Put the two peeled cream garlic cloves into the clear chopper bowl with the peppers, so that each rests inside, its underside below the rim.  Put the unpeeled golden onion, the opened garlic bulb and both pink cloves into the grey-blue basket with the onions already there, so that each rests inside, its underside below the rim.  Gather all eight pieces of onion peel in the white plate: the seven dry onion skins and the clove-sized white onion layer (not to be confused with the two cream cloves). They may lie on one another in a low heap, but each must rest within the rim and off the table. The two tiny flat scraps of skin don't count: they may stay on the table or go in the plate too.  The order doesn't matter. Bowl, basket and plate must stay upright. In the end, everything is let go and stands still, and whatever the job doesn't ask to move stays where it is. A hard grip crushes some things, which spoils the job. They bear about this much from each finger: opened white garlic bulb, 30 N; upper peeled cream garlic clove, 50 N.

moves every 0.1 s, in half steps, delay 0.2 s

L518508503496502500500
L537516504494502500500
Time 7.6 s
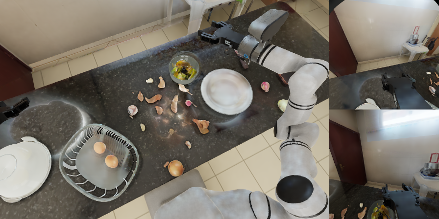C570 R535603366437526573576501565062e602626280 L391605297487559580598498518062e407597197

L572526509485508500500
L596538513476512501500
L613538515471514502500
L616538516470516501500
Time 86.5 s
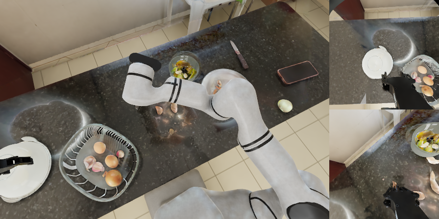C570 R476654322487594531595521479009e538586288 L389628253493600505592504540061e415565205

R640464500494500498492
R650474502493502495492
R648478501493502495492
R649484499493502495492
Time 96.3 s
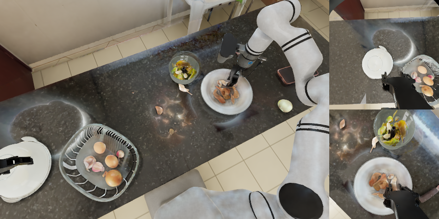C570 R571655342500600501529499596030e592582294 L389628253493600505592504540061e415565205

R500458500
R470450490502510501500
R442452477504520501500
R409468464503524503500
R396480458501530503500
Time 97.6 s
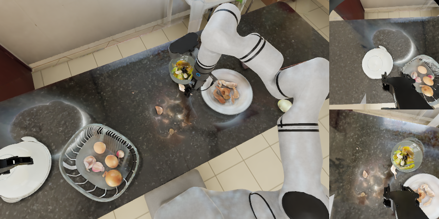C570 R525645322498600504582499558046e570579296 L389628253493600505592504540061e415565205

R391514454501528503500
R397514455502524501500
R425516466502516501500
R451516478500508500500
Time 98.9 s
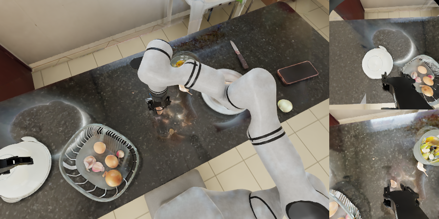C570 R494653310498600506596500529047e544582291 L389628253493600505592504540061e415565205

R500524500
R498514499499500502489
R500508500500500500489
R500502500500500500482
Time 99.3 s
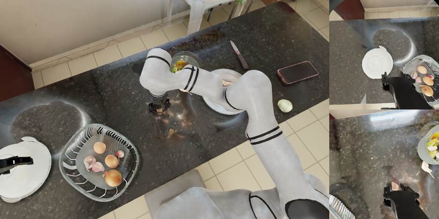C570 R494659310498600506596500529045e545586292 L389628253493600505592504540061e415565205

R500502500500500500487
R498502499500500500488
R498502499500500500493
R500500500500500500490
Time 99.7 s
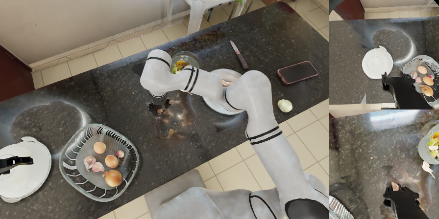C570 R494660310498600506596500530025e545586292 L389628253493600505592504540061e415565205

R499500502502500501493
hold
hold
hold
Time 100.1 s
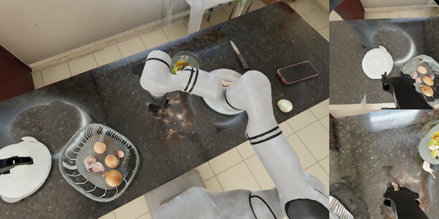C570 R494660310498600507596500530018e545586292 L389628253493600505592504540061e415565205

R502500501500500500506
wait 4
R503482499
R507462499500496500500
R540454501499484502500
R578458505499474502500
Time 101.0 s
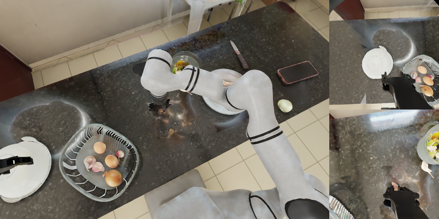C570 R494658310498600507595499530018e547586293 L389628253493600505592504540061e415565205

R610468511500464500500
R618472513500458500500
R621478514501456498500
R620482513501454498500
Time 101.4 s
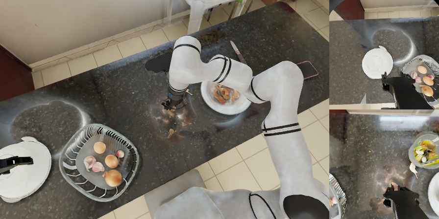C570 R510650311496600506585501552018e563582296 L389628253493600505592504540061e415565205

R618486511500454500500
R618488511500454500500
R621490510501456498500
R623494510499458497500
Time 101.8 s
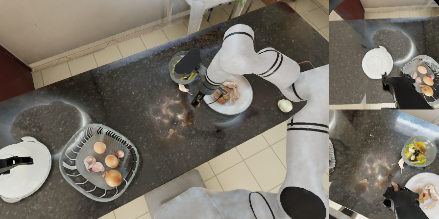C570 R533646313494600504559500581018e586581295 L389628253493600505592504540061e415565205

R623502510498462499500
R620506507498468499500
R585520504498482499500
R549534502500494500500
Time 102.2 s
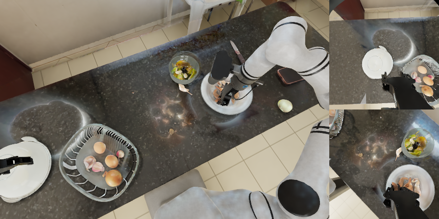C570 R557645315493600502528500596018e604581288 L389628253493600505592504540061e415565205

R517534500
R504528500
R496514500498498499514
R498506499498500499513
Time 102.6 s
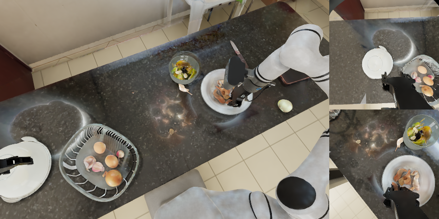C570 R566651315493600502523500597018e612583283 L389628253493600505592504540061e415565205

R497500501499500502509
hold
hold
hold
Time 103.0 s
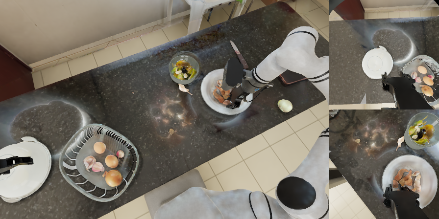C570 R566652315494600501522500598030e612584283 L389628253493600505592504540061e415565205

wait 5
R498482499
R498464499500504500500
R467458517503520499500
R436462530503532499500
R409470539502540501512
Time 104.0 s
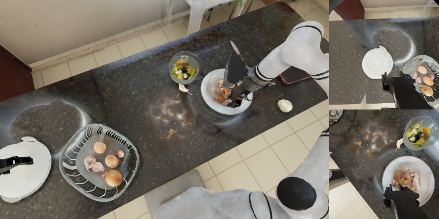C570 R565648316493600501527501596030e609582285 L389628253493600505592504540061e415565205

R401478542500548500512
R397486543500550500514
R396490540502552501508
R401496538502546501500
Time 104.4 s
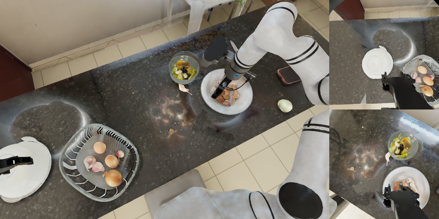C570 R548643324494600503558500581043e593580293 L389628253493600505592504540061e415565205

R403500537500538500500
R429506526500526500500
R452510513500514500500
R480508507
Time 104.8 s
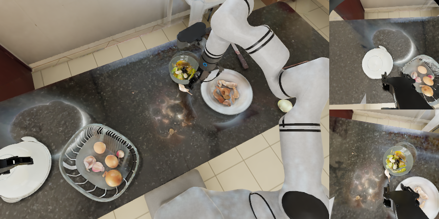C570 R532643332496600505580500560048e573578297 L389628253493600505592504540061e415565205

R493502501
hold
hold
hold
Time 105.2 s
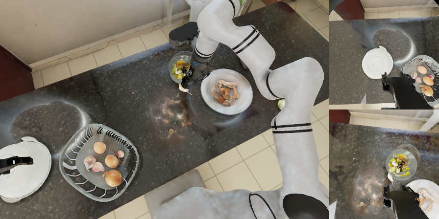C570 R525644333496600505584501555048e566579296 L389628253493600505592504540061e415565205

R501524503
R500548504
R501566503
R501570503
R501554503
R500536500
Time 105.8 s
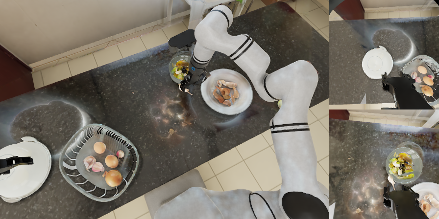C570 R525653334496600506584501554048e568584297 L389628253493600505592504540061e415565205

R498518499500498500489
R500508500501498498489
R501504503501500498483
R500504500500500500488
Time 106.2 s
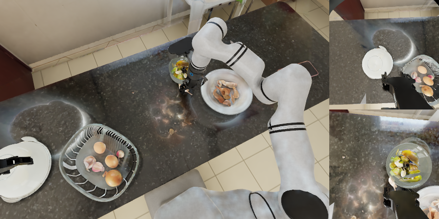C570 R525660334496600505584501555045e569588298 L389628253493600505592504540061e415565205

R500504500500500500482
R500502500500500500487
R500502500500500500488
R500502500500500500494
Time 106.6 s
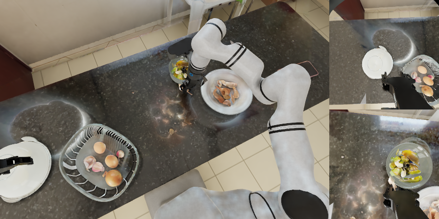C570 R525660334496600506584500555024e569588298 L389628253493600505592504540061e415565205

R500502500500500500491
R500502500500500500493
R502500501500500500495
R502500501
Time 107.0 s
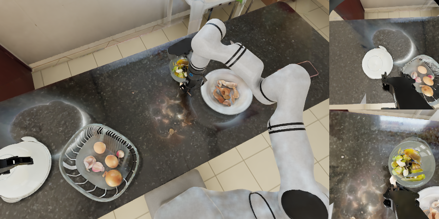C570 R525661334496600505584500555013e569588298 L389628253493600505592504540061e415565205

hold
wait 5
R502500479500500500495
R504498458500500500507
R507498455
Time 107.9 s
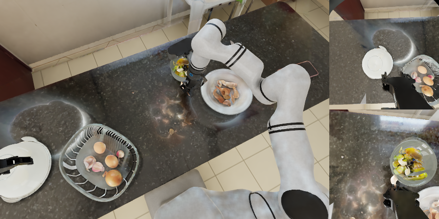C570 R525661334496600506584500554011e569588298 L389628253493600505592504540061e415565205

R508496464
R506478481500502500500
R505460493500504500500
R528444505502526501500
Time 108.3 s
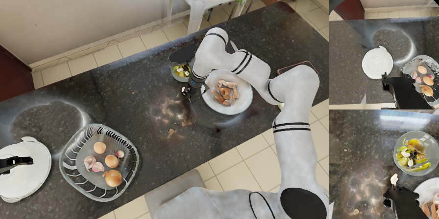C570 R526660326497600505584500554011e575588298 L389628253493600505592504540061e415565205

R554436511502546501500
R575444517502556501500
R579456519500560500500
R585472519500558500500
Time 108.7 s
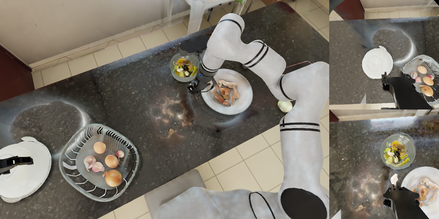C570 R534649327498600507594500533011e579583297 L389628253493600505592504540061e415565205

R584480521500554500500
R561508514501536498500
R531528508500520500500
R510532502499506502500
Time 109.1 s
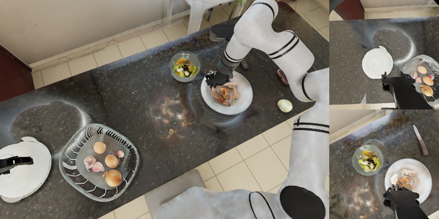C570 R550645331501600507600500494011e588580295 L389628253493600505592504540061e415565205

R504528501
R497516501500500500514
R498506499500500500514
R496500499500500500510
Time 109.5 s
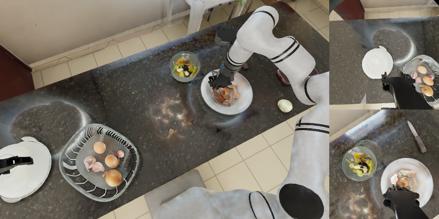C570 R553650332501600507599500488013e591582294 L389628253493600505592504540061e415565205

hold
hold
hold
hold
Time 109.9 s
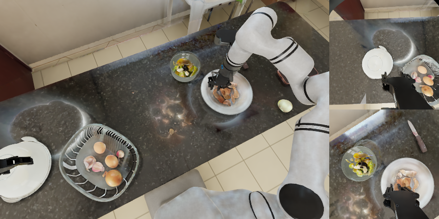C570 R553650332501600507599500488024e591582294 L389628253493600505592504540061e415565205

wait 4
R500482500
R500464500
R500428500502500501533
R498402499502500501533
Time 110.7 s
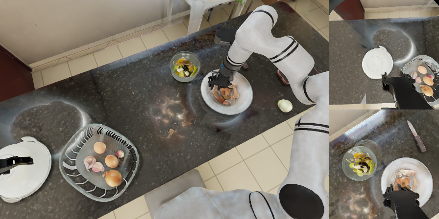C570 R553648331501600506599499488024e590581294 L389628253493600505592504540061e415565205

R496400500502500501525
R496410500501500503509
R497444501
R499474502e494470489
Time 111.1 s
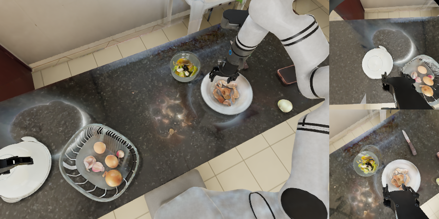C570 R553631331501600506599500488059e585572293 L389628253493600505592504540061e415565205

R502492501e499480491
R499492504
R499496502
hold
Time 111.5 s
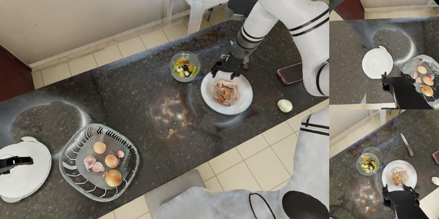C570 R553626331501600507599500488061e584567292 L389628253493600505592504540061e415565205

hold
hold
hold
hold
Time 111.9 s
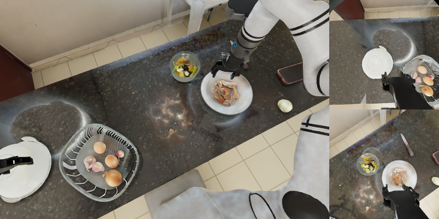C570 R553626331501600507599500488061e584567292 L389628253493600505592504540061e415565205

hold
hold
hold
hold
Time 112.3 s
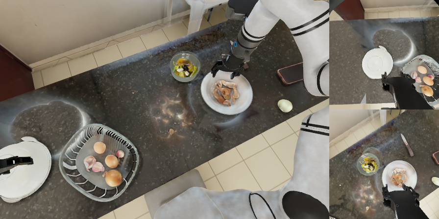C570 R553625331501600507599500488061e584567292 L389628253493600505592504540061e415565205

hold
hold
hold
